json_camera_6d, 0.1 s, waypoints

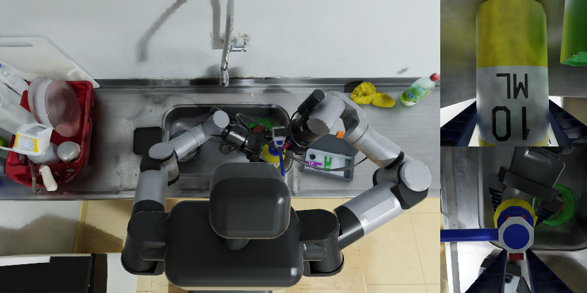R 247 -6 1054, -25 33 91, -5 -94 33, 29. L 218 36 1158, 84 43 33, 33 -89 31, 88. Camera 1218, 0 -33 -94
{"right": {"position": [0.247, -0.006, 1.054], "rotation": [-0.967, -0.035, -0.253, -0.051, -0.943, 0.329], "gripper": 0.029}, "left": {"position": [0.218, 0.036, 1.158], "rotation": [-0.424, 0.154, 0.893, 0.331, -0.891, 0.310], "gripper": 0.088}}

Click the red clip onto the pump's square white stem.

{"right": {"position": [0.249, -0.021, 1.012], "rotation": [-0.992, 0.008, -0.126, -0.049, -0.943, 0.328], "gripper": 0.030}, "left": {"position": [0.219, 0.036, 1.158], "rotation": [-0.422, 0.154, 0.893, 0.329, -0.892, 0.309], "gripper": 0.049}}
